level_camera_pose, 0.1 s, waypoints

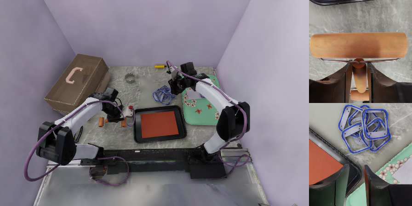R 138 696 502, -46 77 44, 69 0 73, 29. L -209 770 332, 34 94 1, 6 -1 -100, 23. Camera 862, 2 86 50, 100 -2 0
R534674376454577544569500573029 L448693333534594501506499400023

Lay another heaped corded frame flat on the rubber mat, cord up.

R533669380443575534553501585032 L448693333534594501506499400000
